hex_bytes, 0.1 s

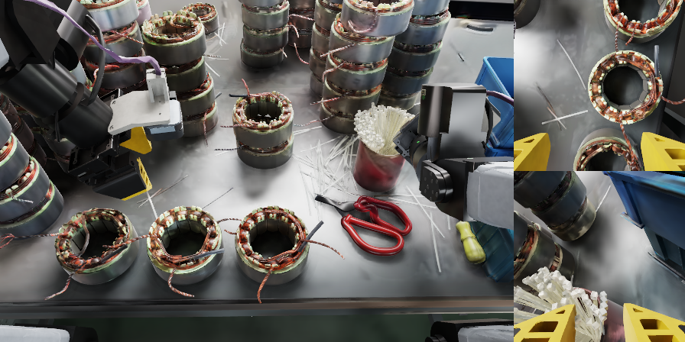R 269 406 438, 30 48 82, 69 48 -54, 27. L -160 342 326, 38 91 16, 17 10 -98, 58. Camera 539, -2 74 67, 100 2 0

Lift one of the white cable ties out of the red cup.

800800800800800800B979347CC8208288D8784611
